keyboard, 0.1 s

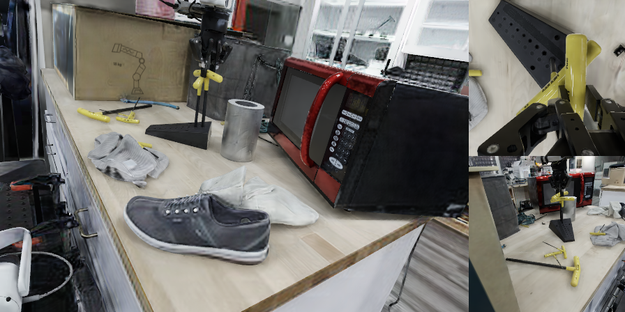R -62 102 860, -2 100 0, 78 1 62, 25. Camera 306, 6 37 93, 99 -17 0

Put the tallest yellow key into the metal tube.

-
